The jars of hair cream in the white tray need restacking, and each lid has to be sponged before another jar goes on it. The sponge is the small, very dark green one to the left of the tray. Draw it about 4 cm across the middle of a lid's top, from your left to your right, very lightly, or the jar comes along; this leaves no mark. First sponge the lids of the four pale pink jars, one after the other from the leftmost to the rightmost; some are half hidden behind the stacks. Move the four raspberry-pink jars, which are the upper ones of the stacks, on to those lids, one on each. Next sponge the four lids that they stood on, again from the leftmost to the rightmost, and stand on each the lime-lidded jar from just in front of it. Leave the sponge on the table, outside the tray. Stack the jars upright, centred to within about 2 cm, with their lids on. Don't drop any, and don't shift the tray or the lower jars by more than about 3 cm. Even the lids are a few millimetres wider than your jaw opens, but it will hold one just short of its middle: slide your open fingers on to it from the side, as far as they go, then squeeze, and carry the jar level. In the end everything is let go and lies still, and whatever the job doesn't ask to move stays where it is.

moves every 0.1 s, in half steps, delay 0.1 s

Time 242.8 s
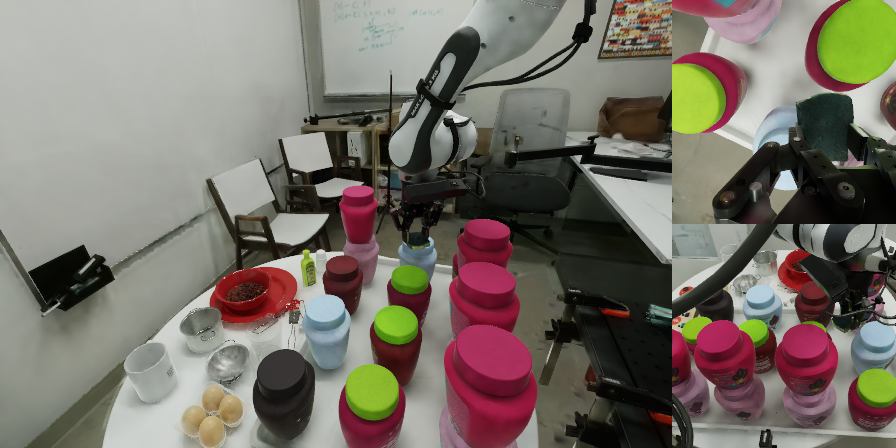C528 R542608423502600497401501485040e587460358

R467496418506500502490
R465496418505500504490
R465496418507500504490
R465496418507500504490
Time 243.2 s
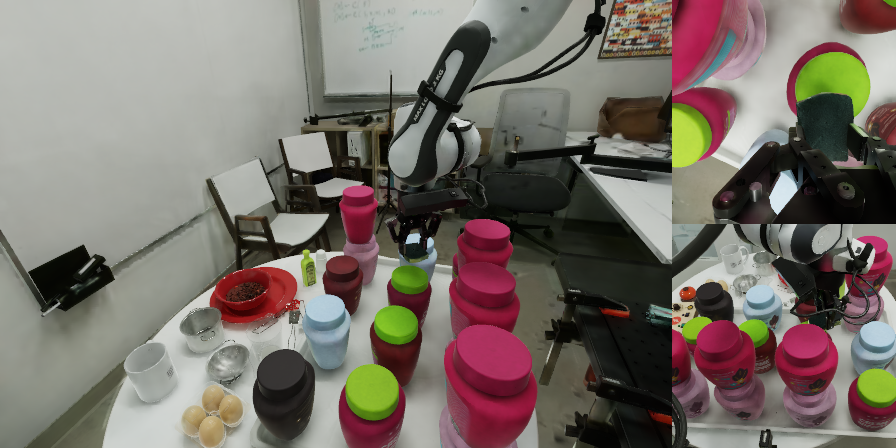C528 R538608411502600497401502485040e586458352

R465498418505500504490
R463498417505500504490
R463496419505500504490
R462496421505500504490
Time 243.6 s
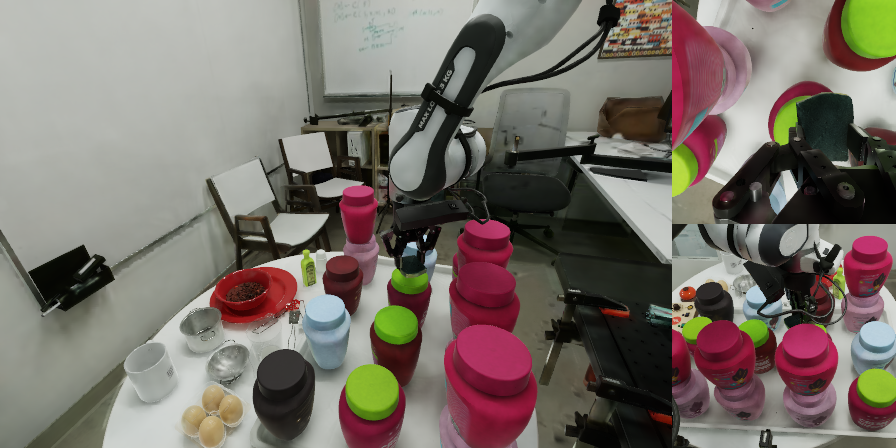C528 R532608395502600498401502484040e585456345

R462496421505498504490
R460498420505498506490
R460498420505500506490
R460498420505500506490
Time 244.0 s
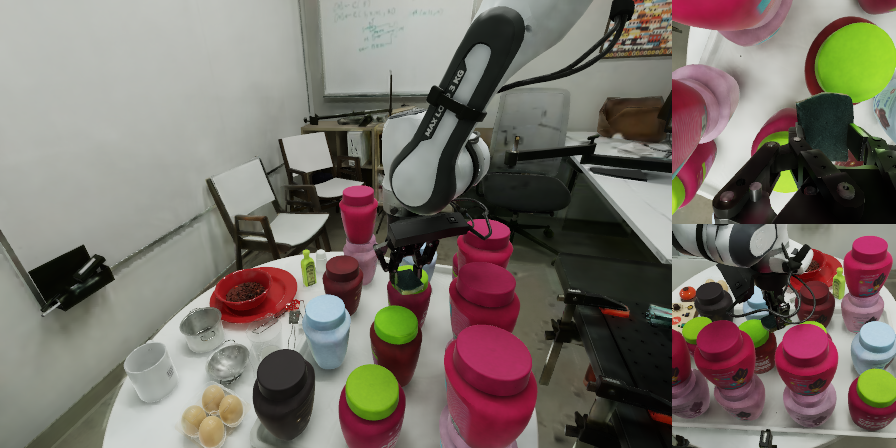C528 R527607382502600498401502483040e584454338

R460498420505500504490
R460498420505500504490
R458498420505500506490
R458498420505500506490
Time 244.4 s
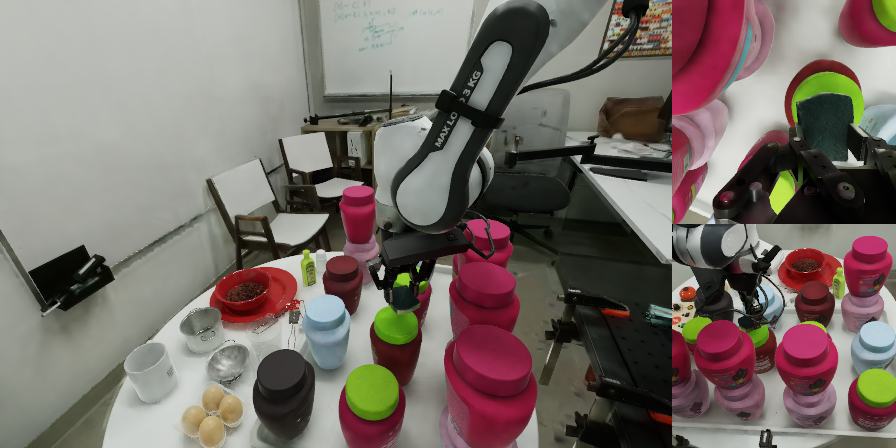C528 R523607369503600498401502483040e584454333

R458498420505500506490
R458500421503500505490
R457500419503500505490
R454500420503500505490
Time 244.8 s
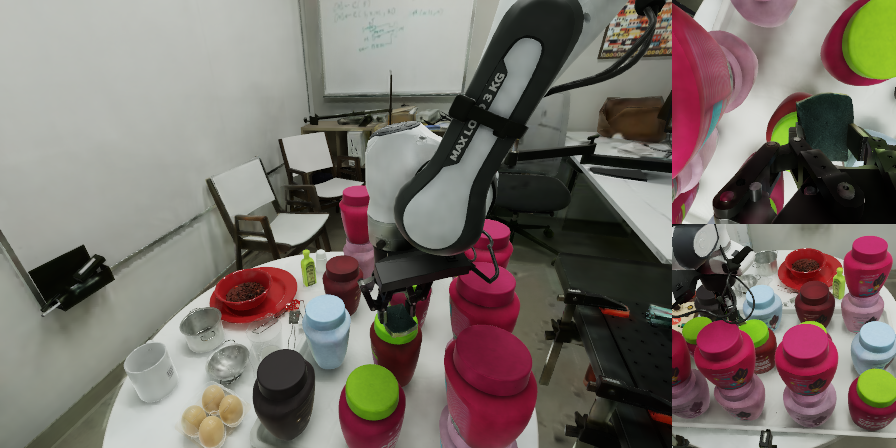C528 R518607355503600498402502483040e583454327

R452500420503500505490
R448500420503500505490
R446502420
R446504420
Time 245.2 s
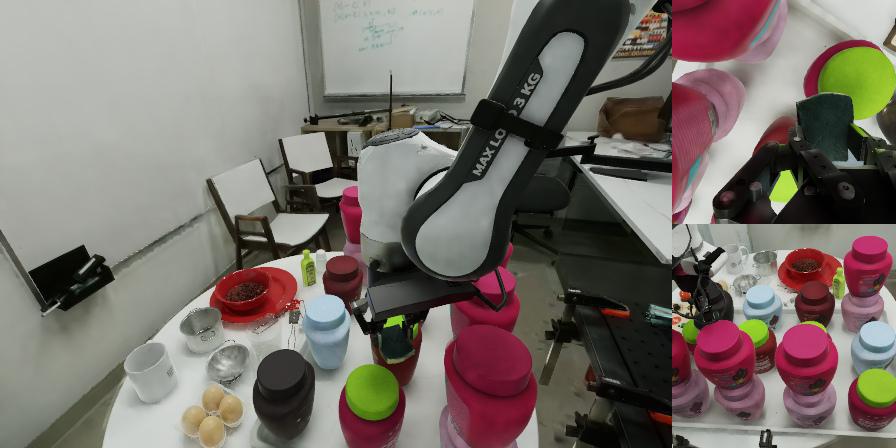C528 R513606340501600499402501482040e583454320

R446506418
R446510418
R447516416
R446520418
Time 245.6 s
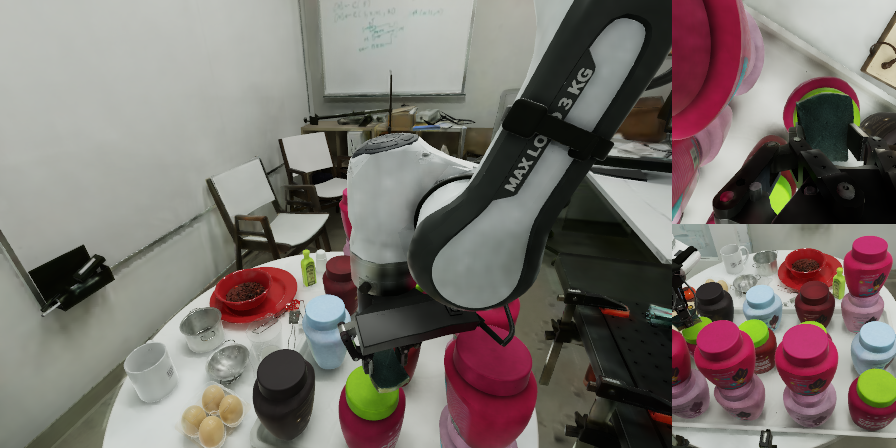C528 R508605328500600499402500482040e583454315

R446524418
R446528418
R445534415503498499490
R445538415
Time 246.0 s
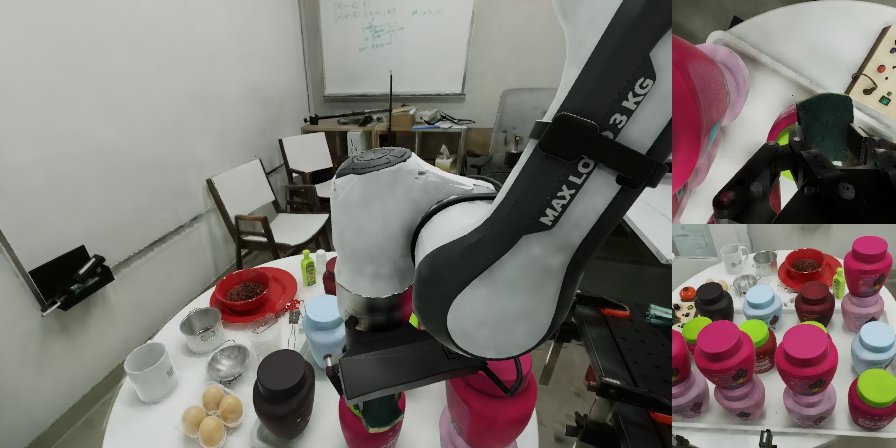C528 R504606315500600499402500482040e582457309

R445546415
R446552418
R449566423
R450576427
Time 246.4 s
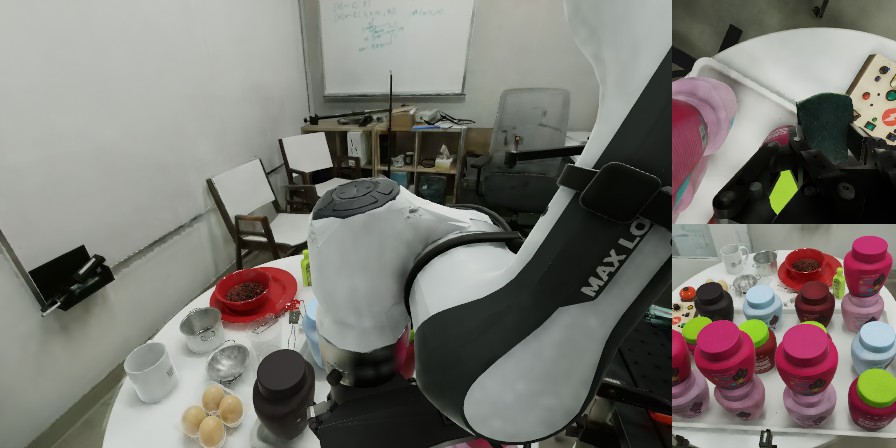C528 R498611300501600499402501481040e578463303

R457590438
R461602445
R465612457
R467618466
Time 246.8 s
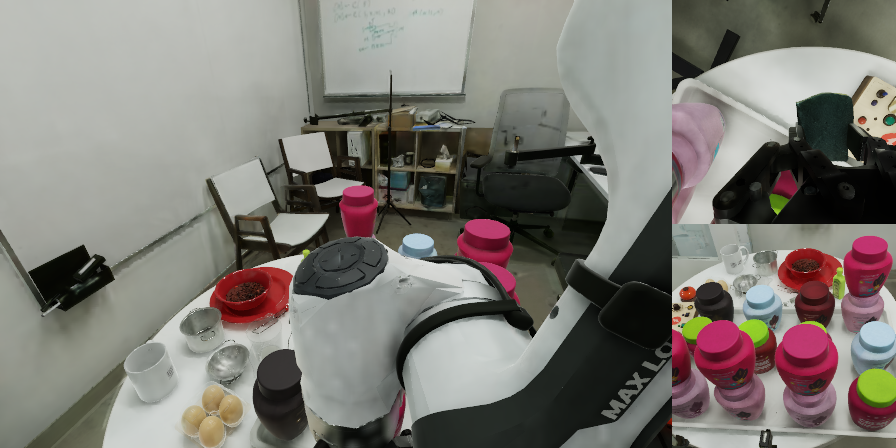C528 R497621293503600501402503480040e574472298

R465622470
R465624472498500506490
R466620476498502508490
R467610479496502507490
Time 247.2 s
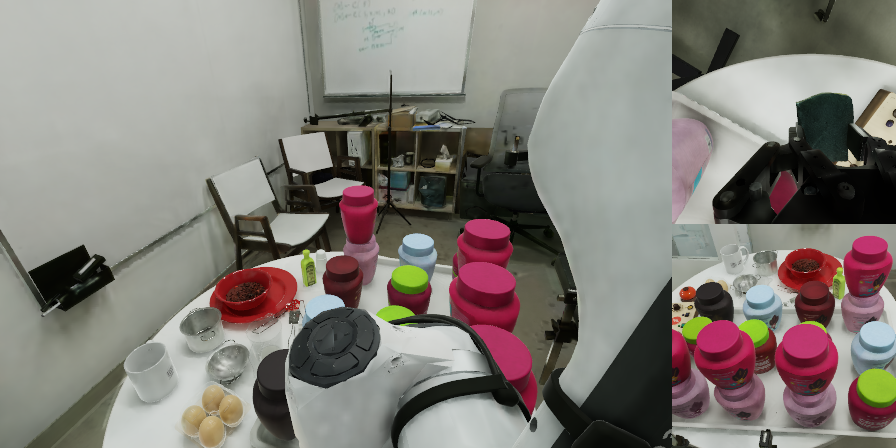C528 R496635290503600502402503479040e569483296

R469598484496504507490
R470584488494504506490
R471570491494504506490
R473560491494504506490
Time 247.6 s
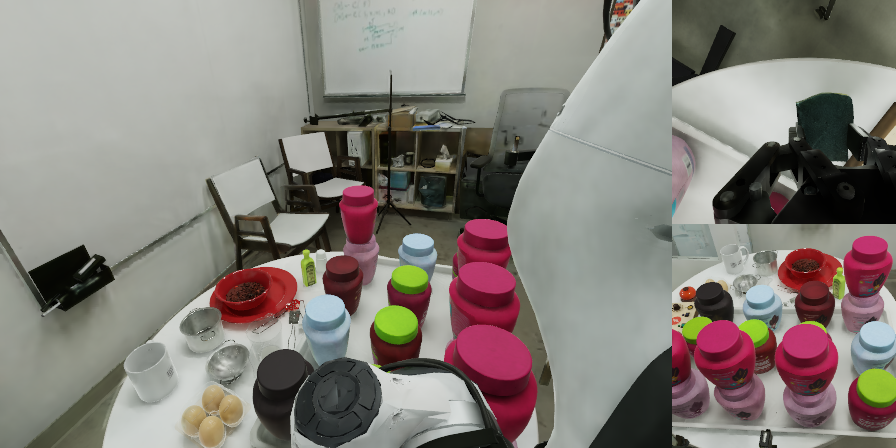C528 R496644289503600503402503479040e567490294

R473554491494504506490
R475548492494504505490
R477546493494504505490
R479542493494504505490
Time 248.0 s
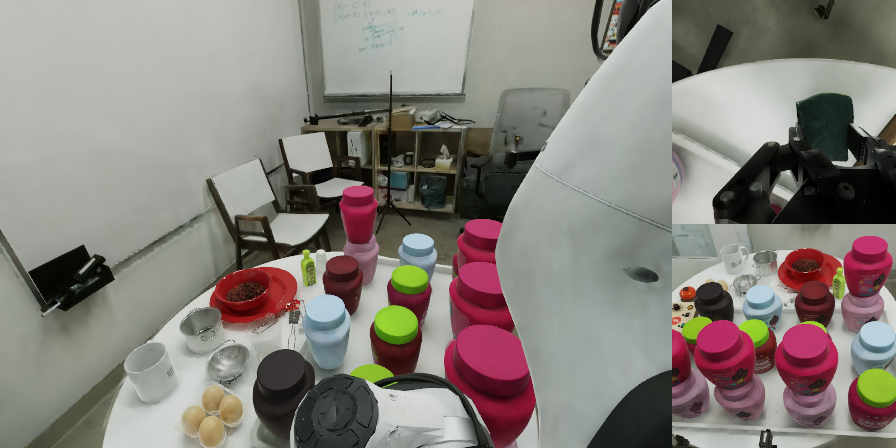C528 R495648288503600503402503478040e565494294

R481542494494506505490
R483542495494506505490
R483538495494506505490
R483534495494504505490
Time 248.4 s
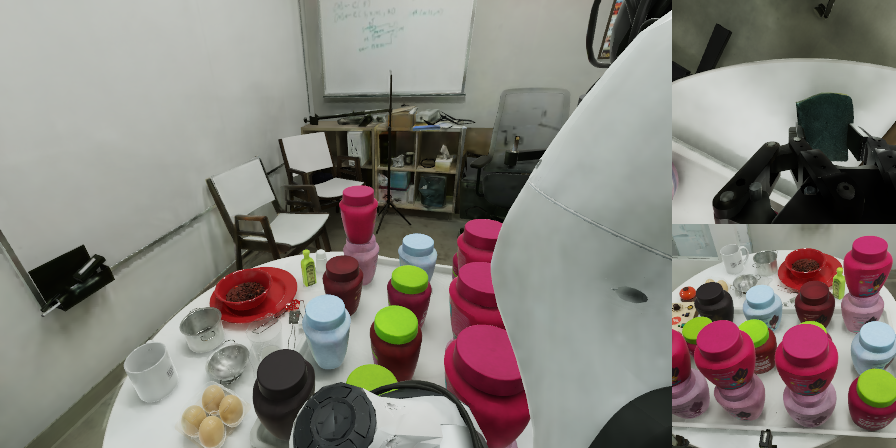C528 R495650288503600503402503479040e565496294

R483530495494504506490
R483526495494504506490
R483524495494504506490
R483524495494504505490
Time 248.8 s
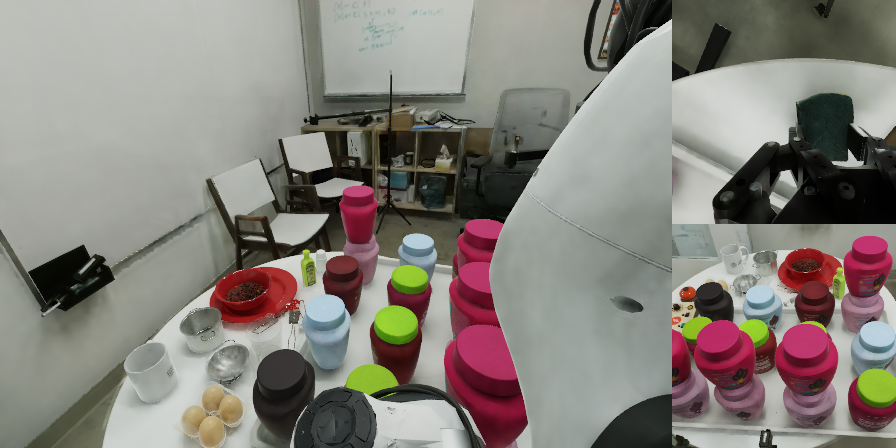C528 R494651288502600502402502480040e564498294

R487522496494502505490
R490518499
R494510500
R496502499
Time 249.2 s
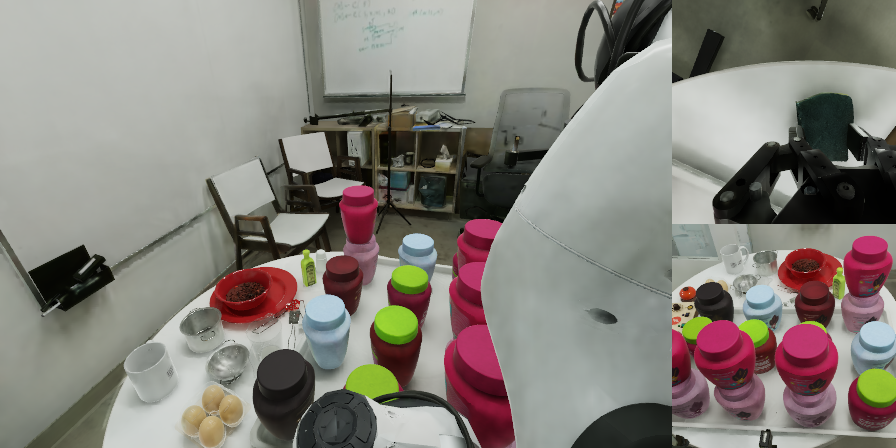C528 R493654288500600500402500482040e564500295

R499496497
R501494498
R503494499
R504496499
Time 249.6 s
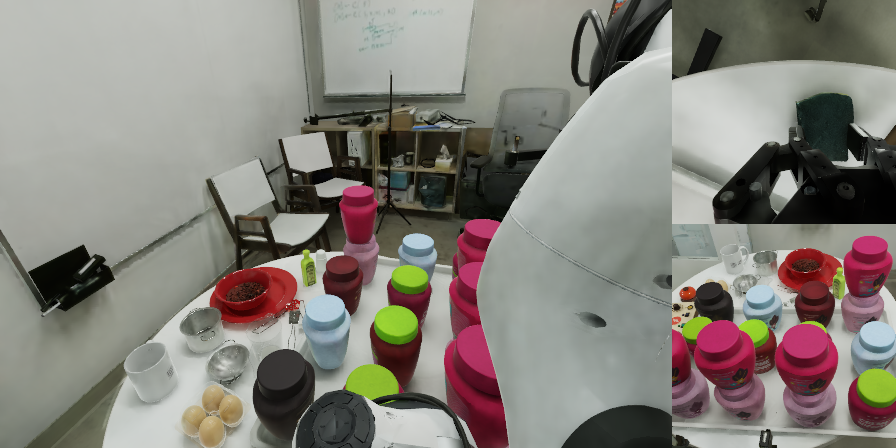C528 R492655288500600500402500480040e564501295

R504496501
R504496501
R504496501
R504496501
R504496501
R504496501501500498520
R504496501501500498520
R504496501501500498520
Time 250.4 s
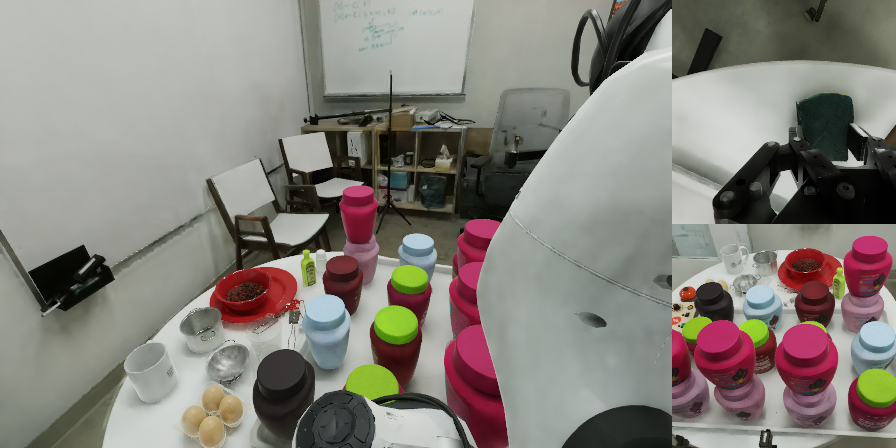C528 R492655288500600500402500480047e564501295

R504496501501500498513
R504496501
R506496502
R506496502
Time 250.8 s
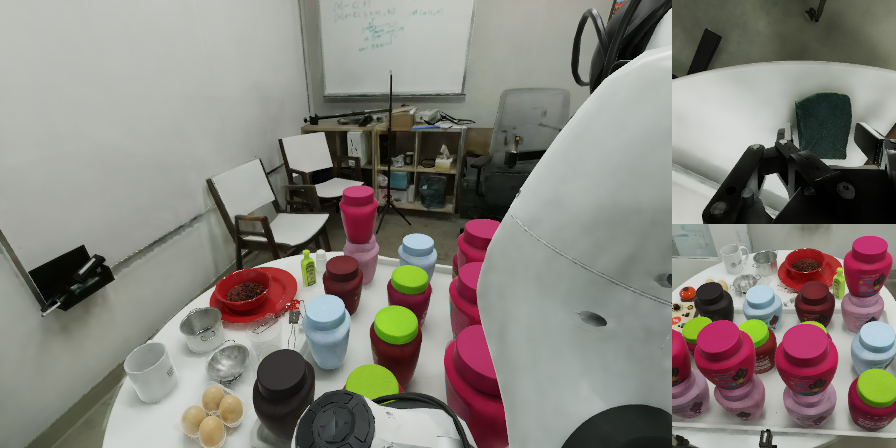C528 R492654287500600500402500480060e564501295

R506498502
hold
hold
hold
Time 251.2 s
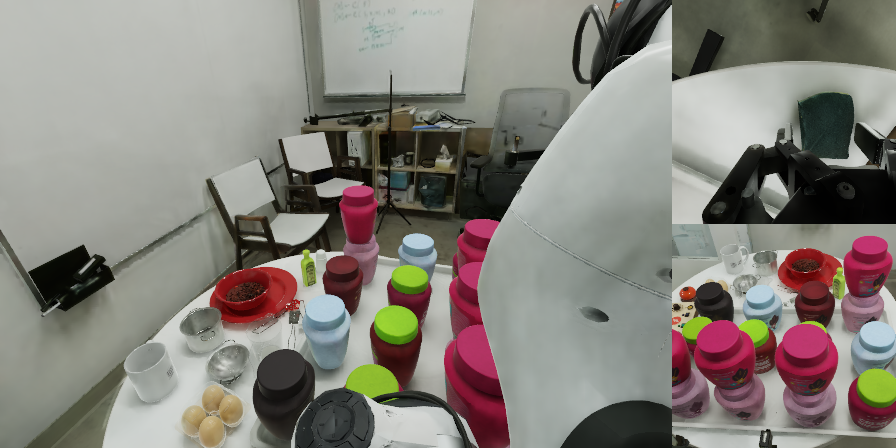C528 R493654288500600500402500480060e564500295

hold
R498478499500500500523
R498456499500500500523
R498428499500500500519
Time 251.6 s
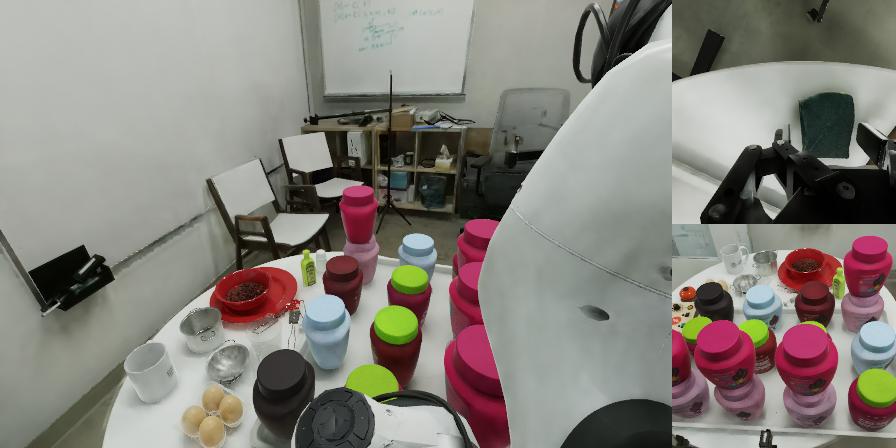C528 R492653287500600499402500481073e564498295

R501408503502500501510
R503404518502486501500
R504406533503472499500
R504412547503460499500
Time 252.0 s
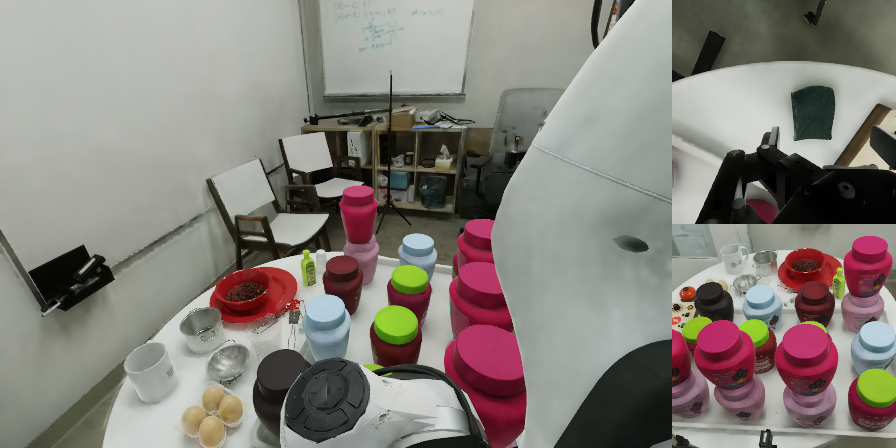C528 R491640288500600499403500476083e566489296

R503416558503456499500
R501420561501454498500
R501422563501452498500
R499424563500450500500
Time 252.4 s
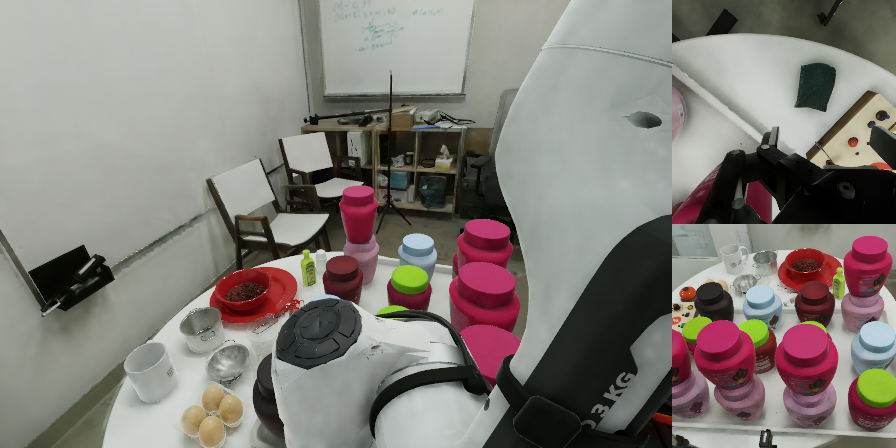C528 R491628296500600500411501455083e569479301

R500424561500450500500
R500428561498450499500
R500430559498450499500
R500436565498452499500
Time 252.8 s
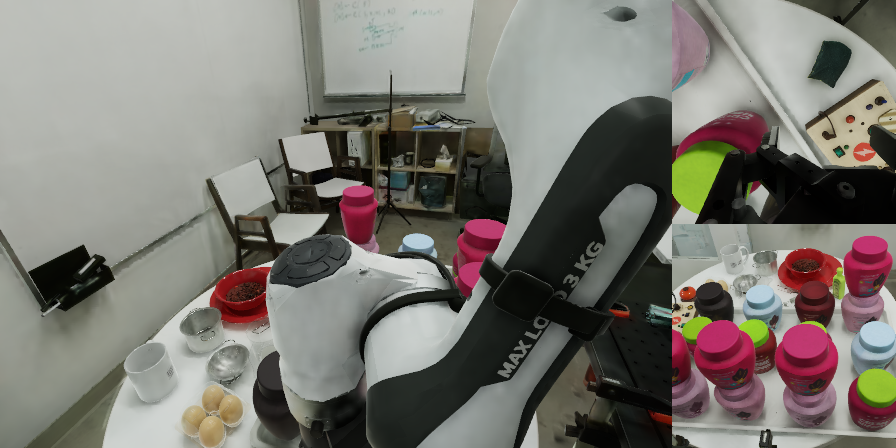C528 R490617307501600501426501433083e571470309

R499442569497452501500
R501458576497450501500
R502472580499450502500
R502492585500450500500
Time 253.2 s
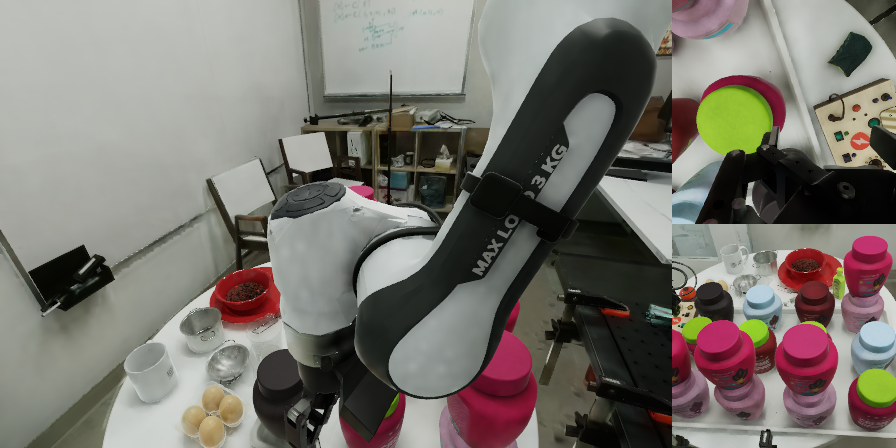C528 R490611317501600500442500419083e573466316

R502504578500454500500
R501510557499464502500
R498510546499472502500
R495510536499478504500
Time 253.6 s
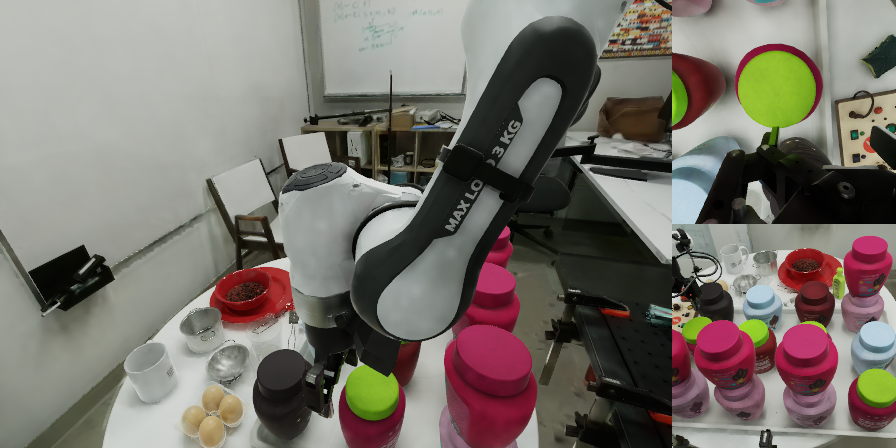C528 R493611329502600500459501409083e573465323

R492508533501480504500
R490508530501484504500
R489508528501486504500
R487508521500490506500
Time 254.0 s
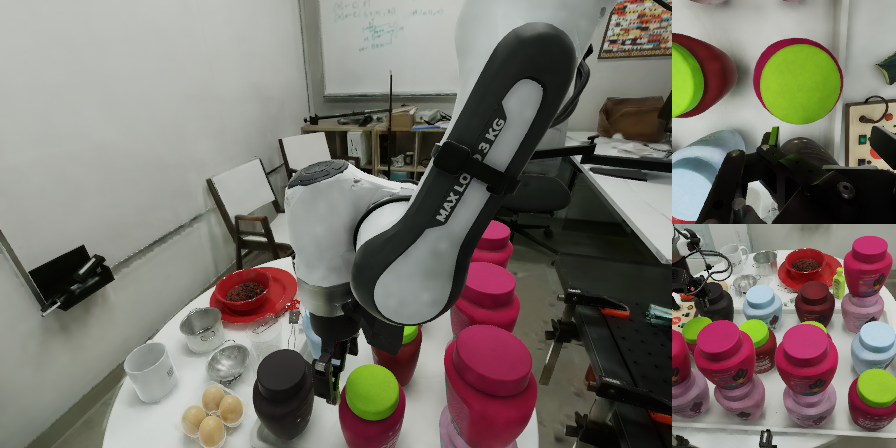C528 R494612333503600500465501406083e573465325

R486508519500492506500
R486508519500494506500
R486508519500496506500
R486508519502496507500
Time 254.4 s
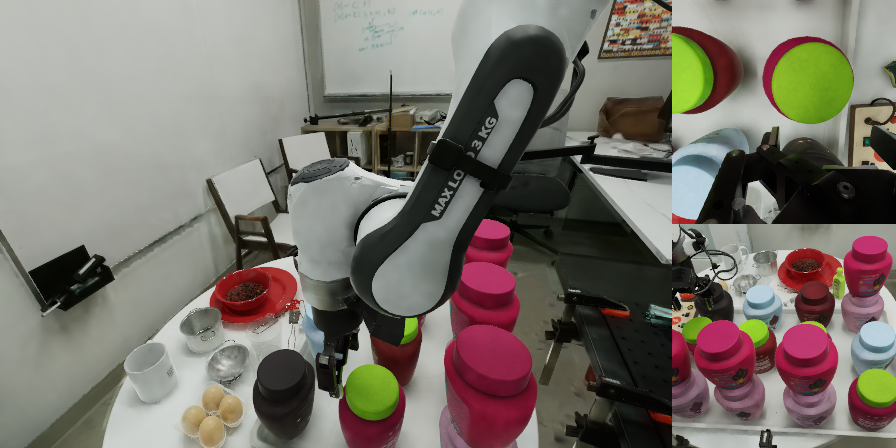C528 R494612336503600499467500406083e573465327

R485508514502498507500
R484508510502498507500
R481506507502498507500
R482506505502496507500
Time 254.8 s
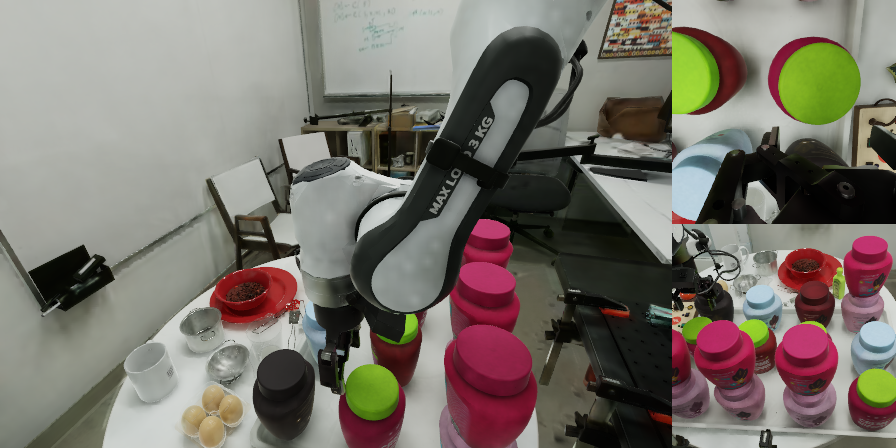C528 R495612337503600499467501406083e573465327

R480506504502496507500
R484506503500498506500
R489508503
R493508502
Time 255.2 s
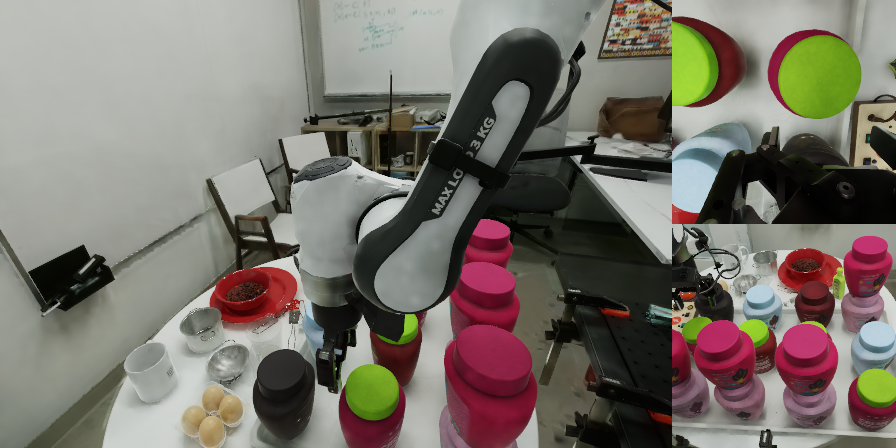C528 R493612337501600500468500405083e573465328

R496508501
R496506499
R496502499
R496500499
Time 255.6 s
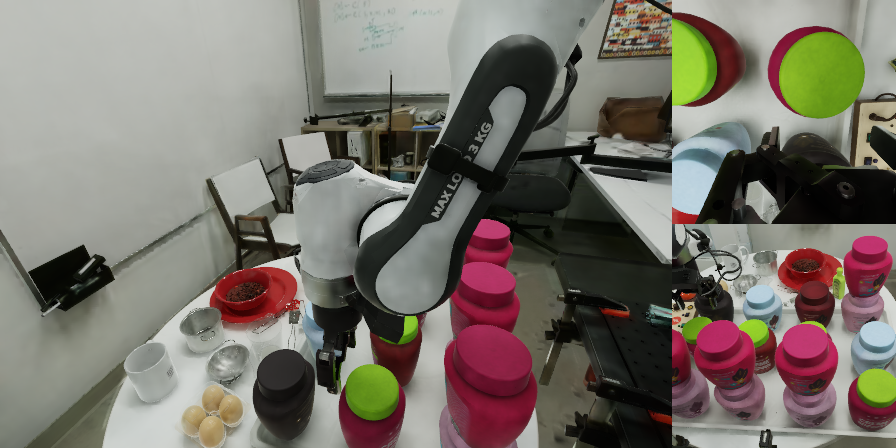C528 R493613337500600500468500405083e573465329

R496498501
R496498501
hold
hold
hold
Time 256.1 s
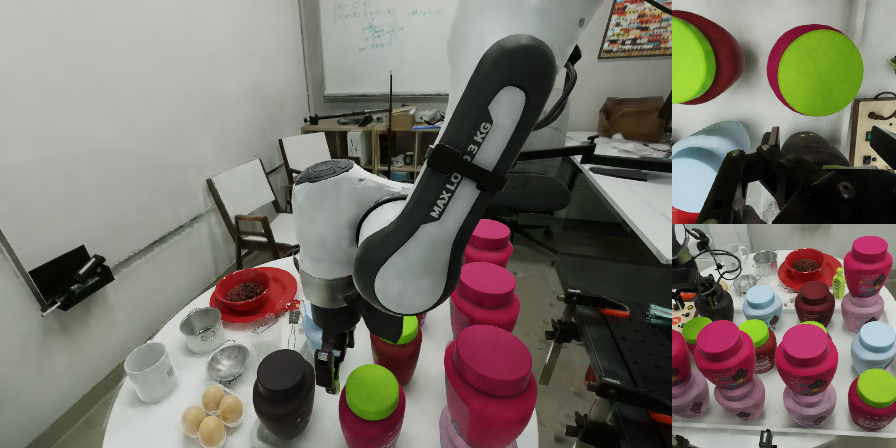C528 R492613337500600500468500405083e573466329

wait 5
R506524502501504498500
R510548501501508498500
R510568503501508498500
R505574504502508501500
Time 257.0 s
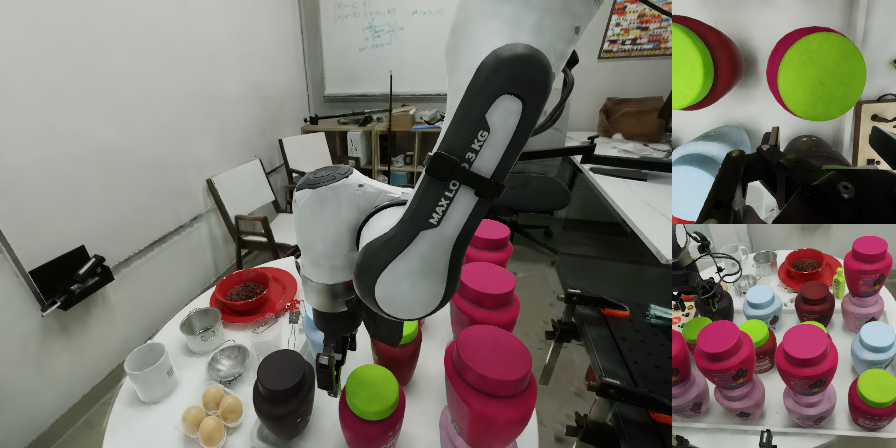C528 R494619337502600500465500406083e571469329

R499566504501508503500
R497546501501506504500
R498526499
R506508495
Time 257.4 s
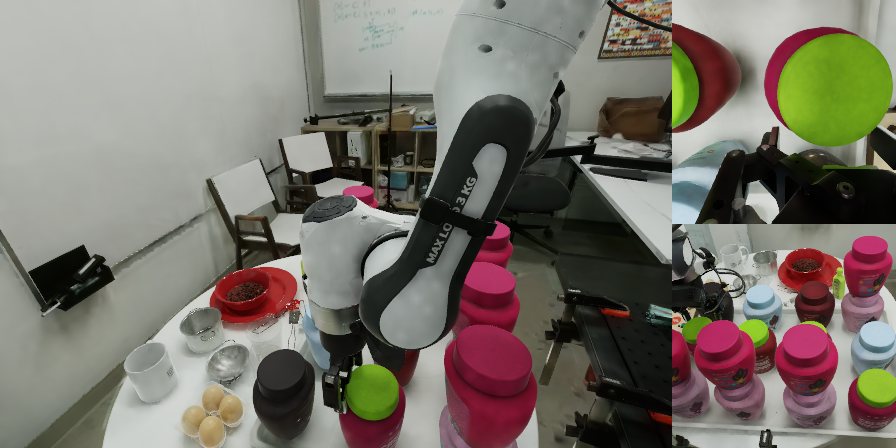C528 R496626337502600500463501407083e568473329

R511496493
R516492490
R521490488
R521490488
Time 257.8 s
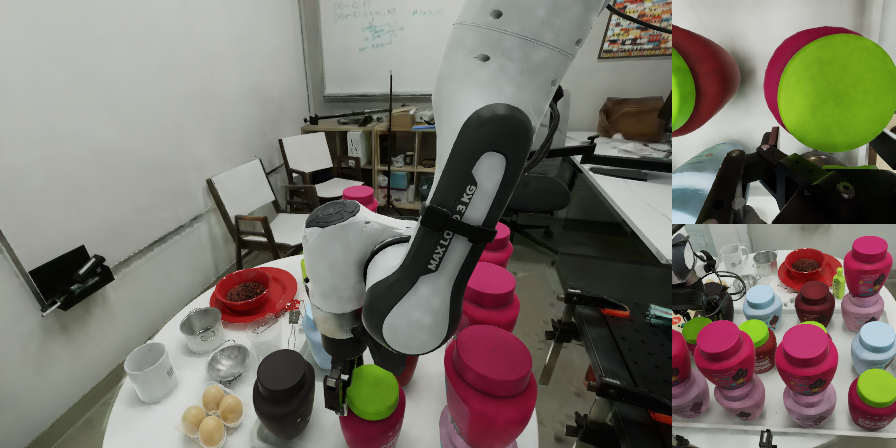C528 R496627337502600500463501407083e568474329

R518488489
R516486488
R518486491
R518486489
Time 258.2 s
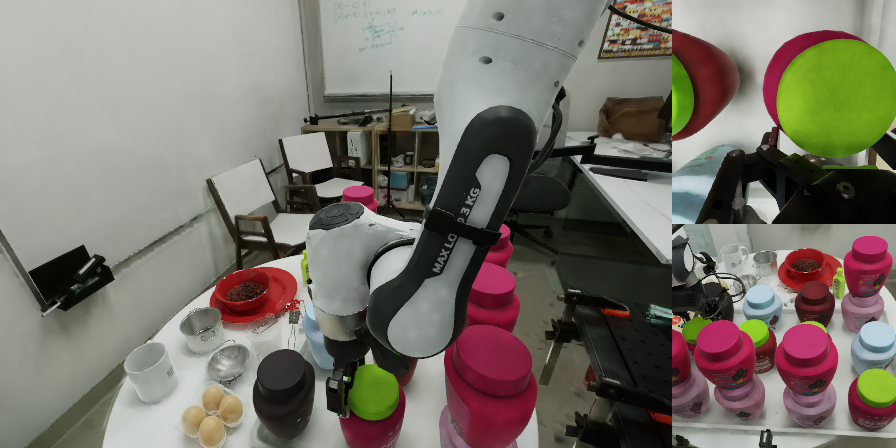C528 R497627337501600500463501407083e568473328

R520486490
R519486492
R515486492
R514488494
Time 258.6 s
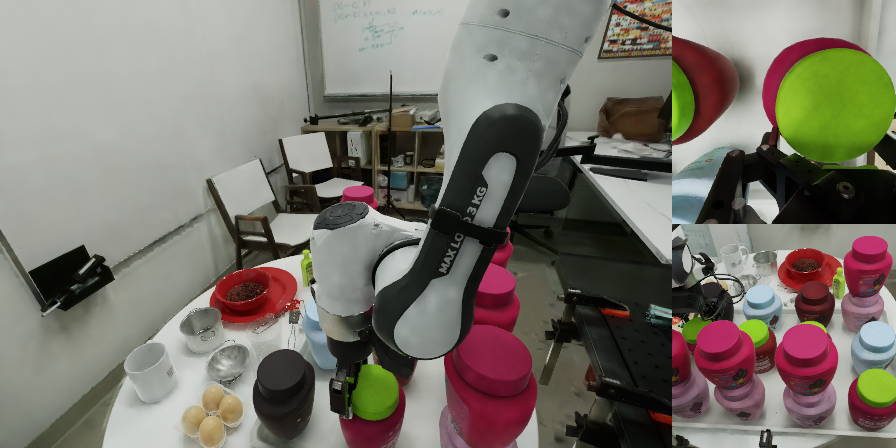C528 R498627336501600500463501407083e568473328

R513488494
R513490494
R513490494
R513490494
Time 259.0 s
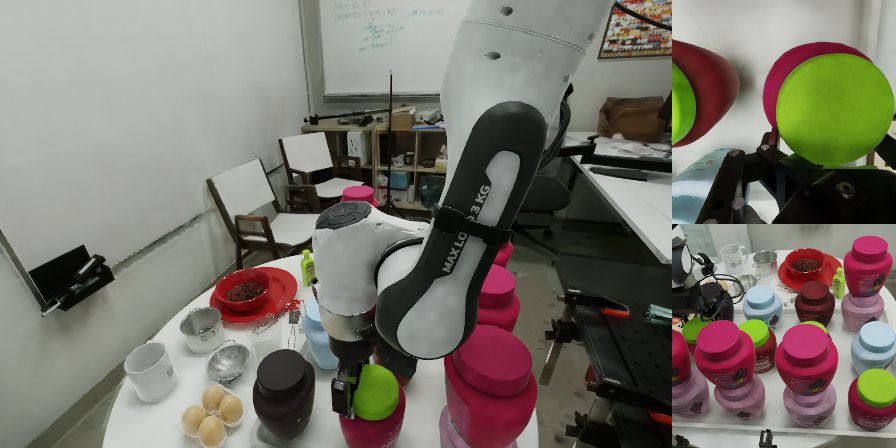C528 R498626336501600500463501407083e568472328

R513490494
R513490494
R513490494
R512490495
